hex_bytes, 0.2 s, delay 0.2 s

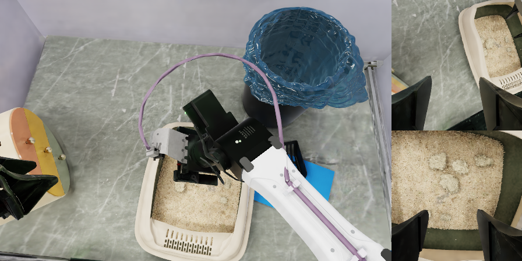R 4 616 141, -47 88 3, 4 -2 100, 64. L -279 462 92, 52 50 69, 85 -27 -45, 59. Camera 770, 0 94 34, 100 0 0

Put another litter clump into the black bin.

7A27D890A8077F48093FC8008008008008008004DF
